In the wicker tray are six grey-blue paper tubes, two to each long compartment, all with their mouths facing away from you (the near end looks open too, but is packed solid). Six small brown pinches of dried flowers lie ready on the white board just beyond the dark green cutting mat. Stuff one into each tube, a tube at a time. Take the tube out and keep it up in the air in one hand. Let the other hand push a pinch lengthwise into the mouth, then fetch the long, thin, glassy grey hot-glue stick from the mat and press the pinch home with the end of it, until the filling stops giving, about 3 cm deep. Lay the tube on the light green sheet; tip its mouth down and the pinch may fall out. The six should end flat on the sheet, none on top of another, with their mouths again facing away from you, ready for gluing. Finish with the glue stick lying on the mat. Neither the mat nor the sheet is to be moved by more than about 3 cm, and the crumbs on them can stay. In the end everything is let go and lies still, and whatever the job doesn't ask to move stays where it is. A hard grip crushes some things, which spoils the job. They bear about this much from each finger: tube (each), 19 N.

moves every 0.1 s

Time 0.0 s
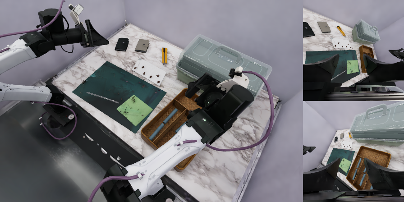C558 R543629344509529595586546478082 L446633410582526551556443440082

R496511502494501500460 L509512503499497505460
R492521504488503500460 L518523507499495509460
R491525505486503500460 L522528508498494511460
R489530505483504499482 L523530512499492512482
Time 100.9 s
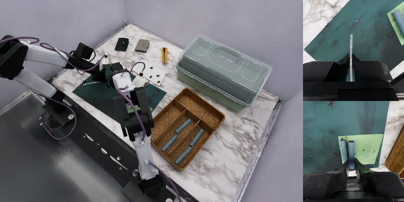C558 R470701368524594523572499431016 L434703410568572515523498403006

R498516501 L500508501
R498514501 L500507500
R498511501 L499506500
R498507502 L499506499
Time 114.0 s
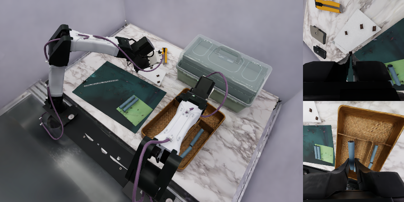C558 R535675345511584554585520451017 L486686418536583543518539410005

R480486549525478501500 L481458505514525516500
R478489550525477501500 L482459505513525516500
R475494550524476502500 L482459506513525516500
R475499548523476503500 L481460505513524517500
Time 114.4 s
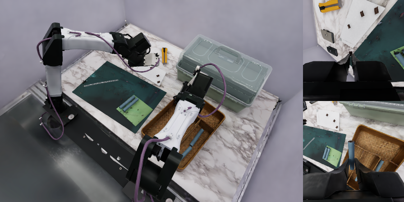C558 R531670358500570571592527473017 L480679419531584544492548413005

R473501547522477503500 L481460505514524517500
R471501545523477502500 L481459505514524517500
R469498544524476502500 L482460505514525516500
R469497543524476502500 L481461504513525517500
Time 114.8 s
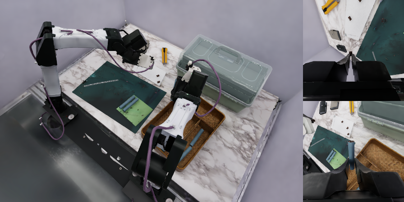C558 R524671370485556581595532496017 L474671420527584547466554423005

R468498542525476502500 L483464503513524517500
R466498539525476501500 L484468501513524519500
R463500536525476501500 L487472498512524519500
R462498534525476501500 L490474497512524520500
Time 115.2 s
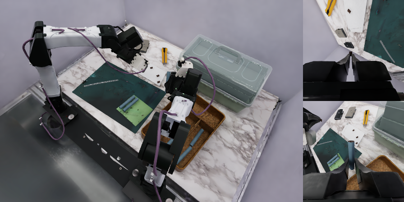C558 R516671381468539586593531520017 L470664420524583550443554438004

R461498532525476501500 L494474495512524519500
R459499530525476501500 L497474495513524519500
R458499527525476501500 L501473493513524518500
R457498526525476502500 L505473492513523518500
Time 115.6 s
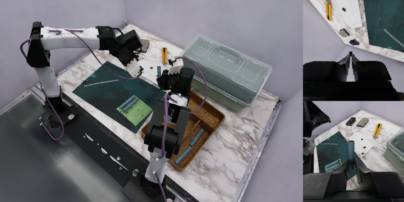C558 R506674391451523584587525543017 L469661417520582553422546457004

R458495525525476502500 L509473490513523518500
R459491526526476501500 L513473490513523517500
R460486527527476501500 L517477488513522518500
R462485525527477501500 L518483488513521519500
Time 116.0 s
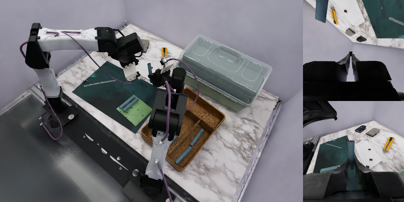C558 R495676401435506576576516564017 L473654412521579558410538480004

R471487516521482501500 L515489492510516516500
R474491511518484501500 L514495493509514516500
R477492508515486500500 L511497495508513515500
R478493509515486500500 L513495495508512514500
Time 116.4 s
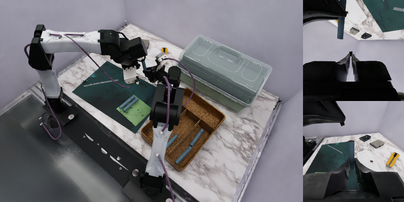C558 R488674406425494566566504575017 L477653409519577561404529495004

R480498507511488500500 L512495495507511512500
R485501501507491501500 L510499497505508510500
R491501498503494501500 L506504500504505507500
R495501496502496501500 L505508501503503506500
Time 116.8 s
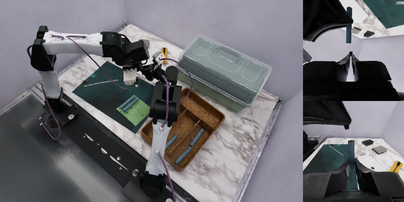C558 R484674408421489560561498580017 L479652407519576563403523502004

R497501497501497501500 L505509501502503504500
R497503498 L505512501502502504500
R498504498 L505515500502502504500
R498505499 L504515500502502505500
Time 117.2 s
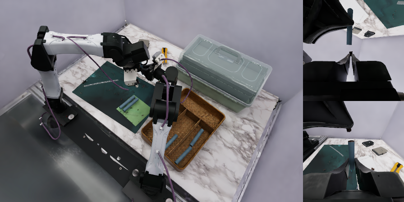C558 R484674408420488559559497580017 L480653407519575563403523502004

R498504499 L504514500501502505500
L504511501501502504500
L503510502501502504500
L502509502501502504500
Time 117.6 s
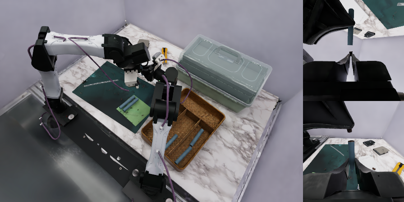C558 R484674407419488558559498581017 L480654407519575563403523503004

L502509501501502504500
L501508501501501504500
L501506501501501503500
L500503501
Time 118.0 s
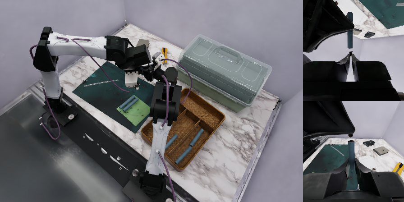C558 R484674407419488558558498581017 L481657407518575563402520504004

hold
L500498501
L500498501
L500498500
L500498500
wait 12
L501499499
L503499499
L503501498
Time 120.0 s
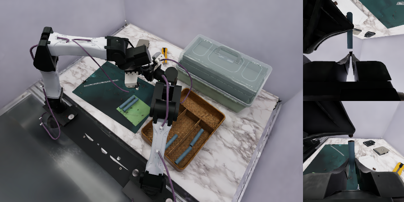C558 R484674407419488558558498581017 L481656407518575564402519505004

L503503498
L503507498
L503509498
L504511498
L504513498
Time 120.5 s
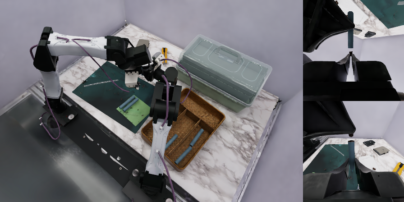C558 R484674407419488558558498581017 L481656407518575564402520505004

L504514498
L503515497
L502514497
L501514498
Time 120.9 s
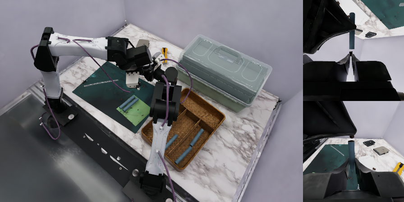C558 R484674407419488558558498581017 L482657407519575564402521505004

L500513498
L499513498
L499513498
L499513498
L499511498
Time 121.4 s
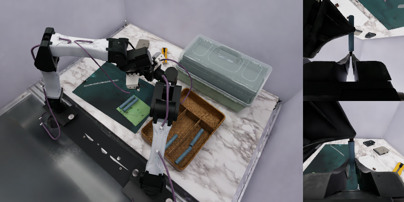C558 R484674407419488558558498581017 L482659407518575564402519505004

L500507499
L500502500
hold
hold
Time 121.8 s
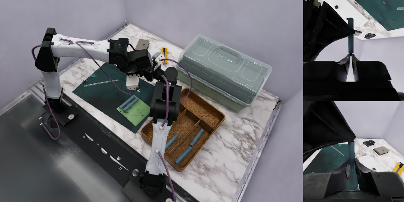C558 R484674407419488558558498581017 L482660407518575564402519505004

L499496500500500500524
L498492501500500500524
L497485502500500500520
L496479502
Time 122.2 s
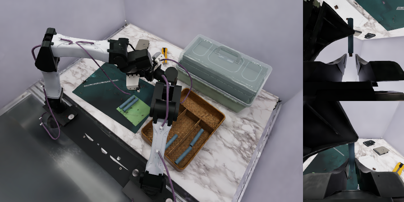C558 R484674407419488558559498581017 L482660407517575564402519504028

L495472503
L495466503
L483467507496496495500
L471470511493492492500
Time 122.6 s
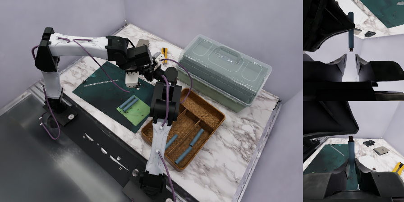C558 R484674407419488558559498581017 L481656407517575563402519504028

L465481510488487488500
L463490509485484484500
L464503505482483483500
L468513501481483483500
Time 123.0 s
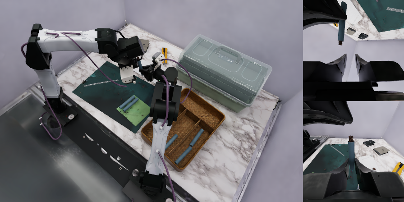C558 R484674407419488558559498581017 L471654410516580558405528487028

L473515500481482481500
L476512500481481479500
L478510499481481477500
L479509499481481477500
